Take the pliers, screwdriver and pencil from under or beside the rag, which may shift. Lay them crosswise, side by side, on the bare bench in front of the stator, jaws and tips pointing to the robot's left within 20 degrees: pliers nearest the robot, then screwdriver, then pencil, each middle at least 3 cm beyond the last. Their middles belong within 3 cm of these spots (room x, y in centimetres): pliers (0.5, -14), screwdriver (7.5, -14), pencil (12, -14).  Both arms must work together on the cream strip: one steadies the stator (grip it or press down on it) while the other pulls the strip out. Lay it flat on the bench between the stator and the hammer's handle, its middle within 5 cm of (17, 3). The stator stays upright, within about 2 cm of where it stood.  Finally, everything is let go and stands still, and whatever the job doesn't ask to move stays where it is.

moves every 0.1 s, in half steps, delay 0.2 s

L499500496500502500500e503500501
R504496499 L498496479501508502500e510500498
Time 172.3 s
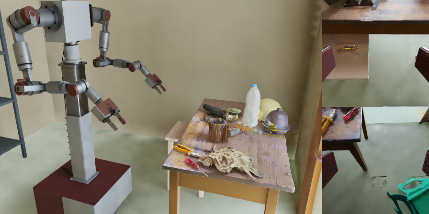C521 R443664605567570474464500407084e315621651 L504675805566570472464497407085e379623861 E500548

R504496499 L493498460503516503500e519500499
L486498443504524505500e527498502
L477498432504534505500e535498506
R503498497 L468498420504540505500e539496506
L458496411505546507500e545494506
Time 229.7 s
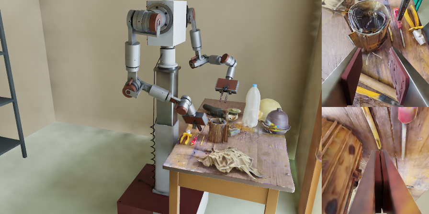C521 R566705689539582541419510557000e459617658 L607667718470577444412499547027e585613830 E500548

R527418475532504488500e502506476
R523422477529502487500e503506478
R520432478524500489500e504504482
R515446482516500490500e503504486
R509468490509500495500e502502493
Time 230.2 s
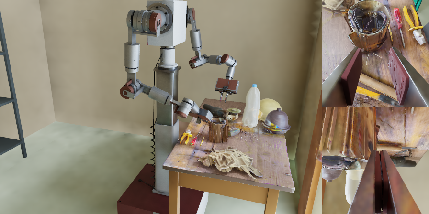C521 R573685683547563563420499561000e460618652 L607667718470577444412499547027e585613830 E500548

R503488497e501500497
hold
hold
hold
hold
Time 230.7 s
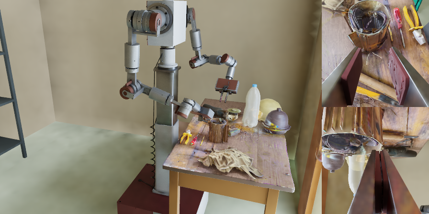C521 R574679681549557566420498560000e461619650 L607667718470577444412499547027e585613830 E500548

R505500502503500497500e503500501
R520502503510502492500e515502499
R539504503517504488500e530504495
R557504499521506482500e544506493
R568504493524512478500e550506492
R569506484525518480500e550504492
R562506477520520484500e547502494
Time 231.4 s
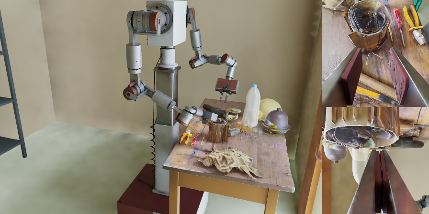C521 R583681681557542571422500563000e467620649 L607667718470577444412499547027e585613830 E500548

R549506478515516488500e538502495
R531506485508510493500e526500497
R512502493503504497500e510500498
hold
hold
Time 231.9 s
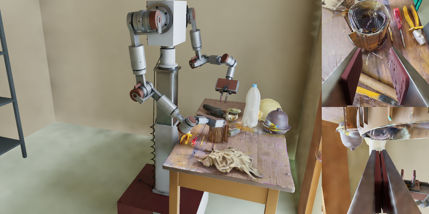C521 R595683676569526567431500572000e476621647 L607667718470577444412499547027e585613830 E500548

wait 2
L498506494500502500500e500502494
L494520479501508497500e504504469
L489538457504516494500e507506438
L480550439508524493500e512504409
L473552425510532492500e514500386
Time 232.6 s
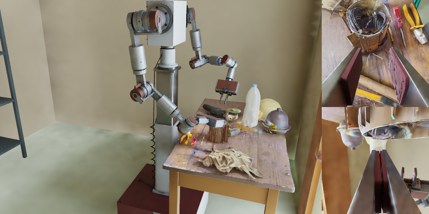C521 R596682676570525567431500572000e477621647 L606670715468578446414500550027e586613825 E500548

L468548418511538490500e514492374
L464540417510540488500e513482370
L463530422510542488500e510474373
L467520431510540488500e506468381
L471508444509536488500e502468399
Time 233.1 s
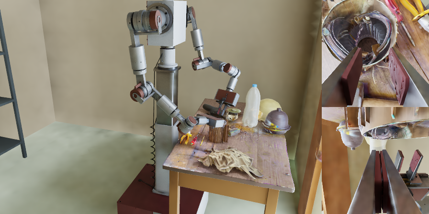C521 R596682676570525567431500572000e477621647 L598684697461586466435501576027e589612796 E500548

L479502461507528489500e501472425
L489500476504516494500e501482455
L497500491501506497500e500492481
hold
hold
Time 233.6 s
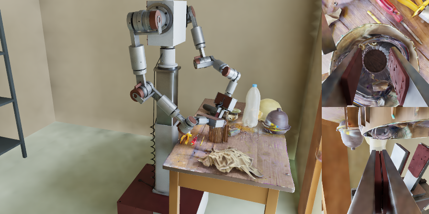C521 R596682676570525567431500572000e477621647 L592686686462590480455500589027e589605775 E500548

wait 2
R506510500500500500490 L494506496
R511520500500498500500 L489514493
R511518500 L485518493502498499492
R508516499 L484516491502496499492
R504516499 L484516491500498500493
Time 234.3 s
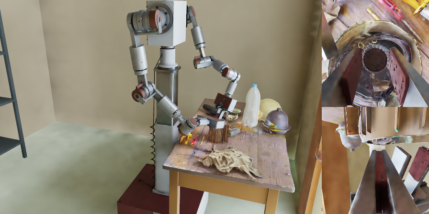C521 R597685677569525568430500572000e479621646 L592687685463591481455500589025e589605774 E500548

R502514499 L487518492
R500506500 L489516493500498500500
L492514496
Re496502489 L495514498e505496496
Re496504489 L497512497e507494495
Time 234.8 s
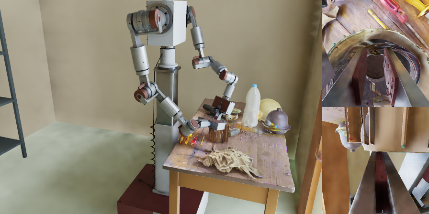C521 R598687677569524568430500571000e482621645 L589692683464591481454500589017e586606773 E500548

L497512499
L495512498
L497506499500500500484
L499502498500500500484
L500500500500500500495
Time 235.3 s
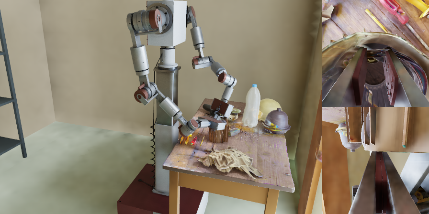C521 R598687677569524568430500571000e482621644 L587695683463591481453499588011e586606772 E500548

L500500500500500500495
L500500500500500500495
L500492500
L500486500
L500482500
L500480500
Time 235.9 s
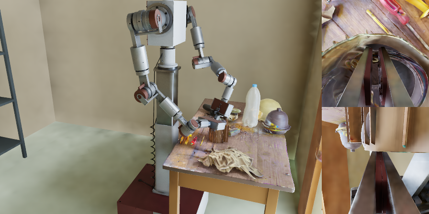C521 R598687677569524568430500571000e482621644 L587694683463591481453500588005e586606772 E500548

L500476500
L500474500
L501474502
L501474502
L500474500
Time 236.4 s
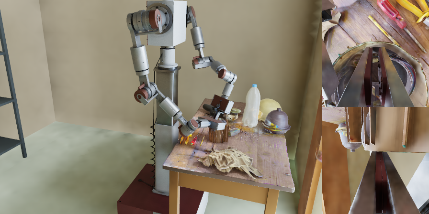C521 R598687677569524568430500571000e482621644 L587688682463591480453500588005e587606773 E500548

L500474500
Re495504487 L500474500
Re495504487 L500472500
L500472500
L500474500
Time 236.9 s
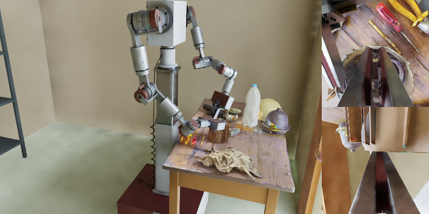C521 R598687677570524568430500572000e482621644 L586681682463591481453500588005e588606774 E500548

L500474500
L500474500
L500484500
L500486500
L500482500
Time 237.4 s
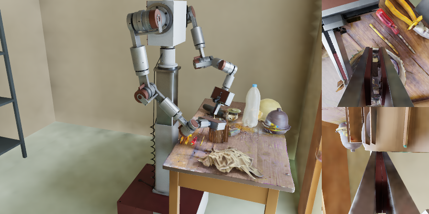C521 R598687677569524568430500572000e481622643 L586675682463591481453500588005e589606775 E500548

L500484500
L501486502
L500484500
L500486500
L502488499
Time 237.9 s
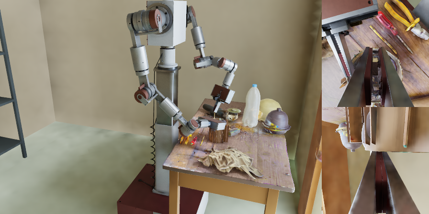C521 R598687677569524568430500572000e481622643 L586671682463591481453500588005e589605775 E500548

R500490500 L500482500
R500478500 L500476500
R498472501 L500474500
R499472503 L500472500
R499484503e488502491 L500484500
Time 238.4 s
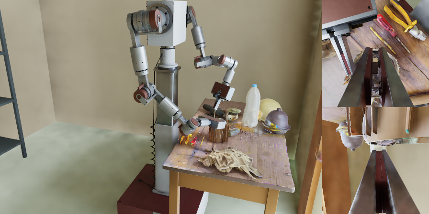C521 R599684676570525568430500572000e480622643 L586666682463591481453500588005e590605775 E500548

R498496501e496502489 L502496499
hold
hold
hold
hold
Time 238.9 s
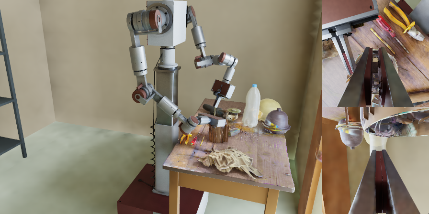C521 R598682677569525568430500572000e477622643 L586663682463591481453500589005e591604775 E500548

L499502503501502497496e496502499
L498506511502504489496e482512502
L497508520503504480496e467524508
L494508525505504473496e452530509
L498500529504502469496e442534510
L500488530503498467496e436534512
L502480529501494468496e436532512
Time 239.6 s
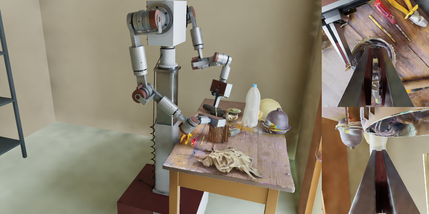C521 R598682677569525568430500572000e477622643 L588664686476596484456504590005e585608776 E500548

L501474525499492473496e441526513
L500476523499492479496e453520511
L501484515500494487496e472510506
L500494506e490504502
hold
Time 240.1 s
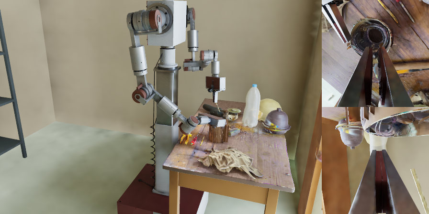C521 R598682677569525568430500572000e477622643 L588658693504599484454516588005e570615779 E500548

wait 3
L504504501e499502503
L515518505501500496496e498504511
L529534511500498487496e494510524
L545548520500496481496e487514535
L557558528500498477496e484518544
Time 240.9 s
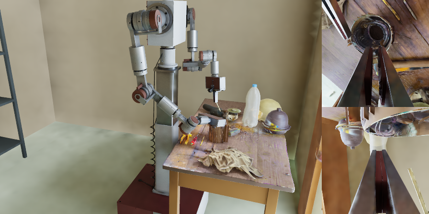C521 R598682677569525568430500572000e477622643 L590660694508598484454518587005e568616781 E500548

L564566536502500470496e480518552
L567570544504504464496e479518559
L566570548505510462496e474518565
L561566552506518457496e473518572
L551560554508526457496e470514577
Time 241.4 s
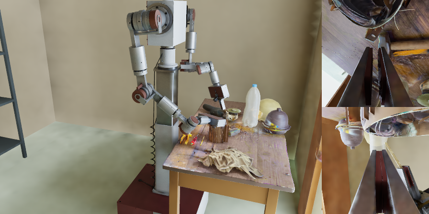C521 R598682677569525568430500572000e477622643 L607675702534593484461529588005e564621793 E500548

L537556550510532458496e470512577
L518552544512538457496e470508575
L497550539515544460496e468504577
L476550534517550464496e470500575
L455550527517552470496e472498574
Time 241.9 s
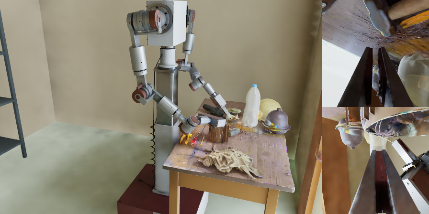C521 R598682677569525568430500572000e477622643 L617689713561576478495531595005e557624811 E500548

L435552526516554475496e474494569
L424552525516552479496e476492564
L418552526517550483496e479492554
L420548525515544488496e483492547
L428540524512536491496e486492537
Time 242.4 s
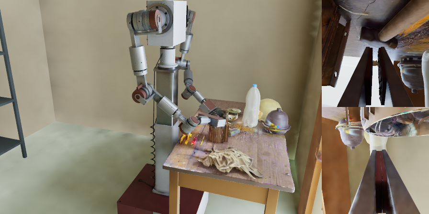C521 R598682677569525568430500572000e477622643 L602703720563563455551510585005e550623830 E500548

L445530518509526495496e491494527
L466518512506514498496e495496515
L487506505502506499496e498498505
hold
hold
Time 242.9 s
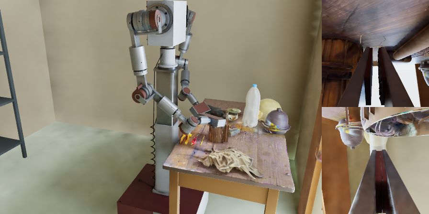C521 R598682677569525568430500572000e477622643 L588711725555564446570500571005e547621837 E500548

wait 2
L502512499
L502522499
L502524499e467504484
L499524498e458504483
L497522499
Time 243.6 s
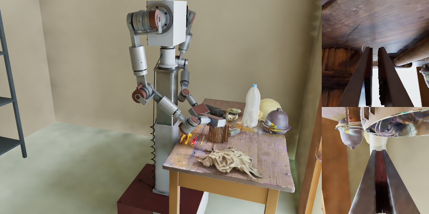C521 R598682677569525568430500572000e477622643 L588714726554564446571500570005e546621837 E500548

L500518500
L500516500e478502487
L497514499e471502485
R497492497500498500514 L503504497499500498522
R493484492500498500512 L500502500500500500522
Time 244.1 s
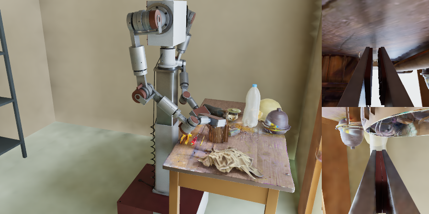C521 R598682677569525568430500572000e477622642 L588719725554564445571499570005e540622833 E500548

R490482489498500501517 L499490503500500500511
R488482490498500501511 L495480504e470496511
R488482490500500500516 L491476505e464494513
R490482489500500500513 L490478508
R490482491500500500517 L492478507500498500512
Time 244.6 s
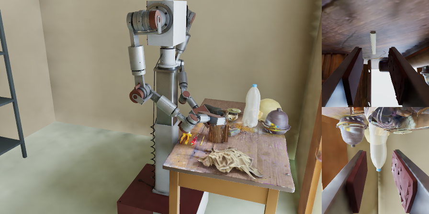C521 R596677674569525568430500572027e473622642 L588717726555564445571499570026e536622834 E500548

R490484489500500500512 L492476507500500500512
R488484490500500500516 L492476507500500500519
R488482491500500500512 L492478507500500500516
R488482491500500500516 L494478506501500502521
R490482489500500500512 L494476506501500502516
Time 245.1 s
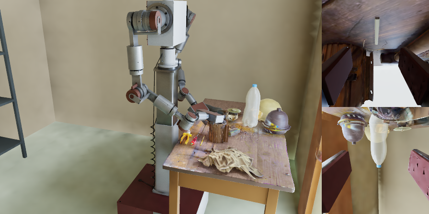C521 R594673671569525568430500572058e469622640 L585711727554563445572499570051e531620838 E500548

R490482489500500500516 L492476507498498501520
R490482489498500501512 L492478507498500501515
R494490494 L495488504500500500505
hold
hold
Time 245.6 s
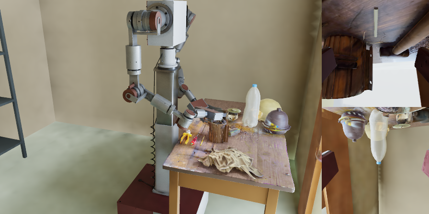C521 R591668669569525567430500572083e465622639 L584705729554564445571500570084e528619842 E500548

hold
hold
hold
hold
hold
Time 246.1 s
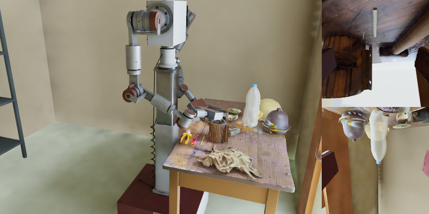C521 R591667669569525567430500572083e465622639 L584705729554564445571500570084e528619842 E500548

hold
hold
hold
hold
hold
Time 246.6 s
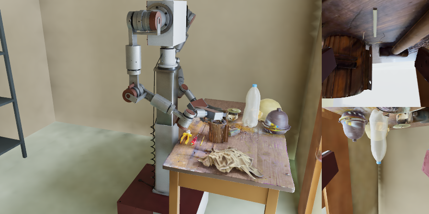C521 R591668669569525567430500572083e465622639 L584705729554564445571500570084e528619842 E500548

hold
hold
hold
hold
hold
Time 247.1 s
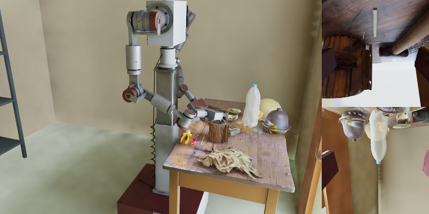C521 R591668669569525567430500572083e465622639 L584705729554564445571500570084e528619842 E500548

done
